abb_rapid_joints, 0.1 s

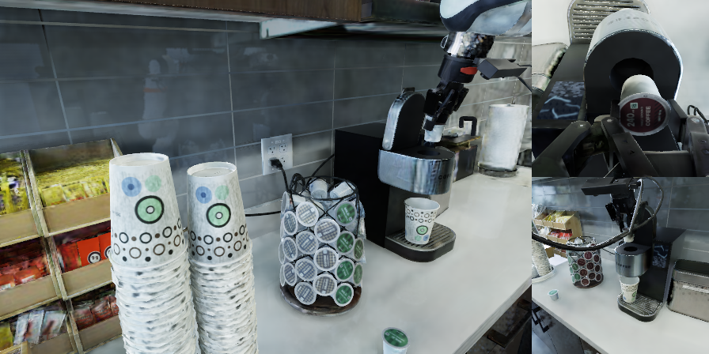R joints -29 4 -1 -89 8 108 -32, 582 -290 372, 27 -1 -96, 0 100 -1, 47. Camera 147 495 514, 80 -51 -32, -54 -84 -4
MoveAbsJ [-28.7,4.4,-0.8,-88.7,8.2,107.9,-31.7], vmax, fine, tool0;
g_MoveTo 46.9;

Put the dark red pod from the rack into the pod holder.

MoveAbsJ [-28.6,7.1,-0.7,-86.3,7.4,106.2,-31.3], vmax, fine, tool0;
g_MoveTo 37.0;
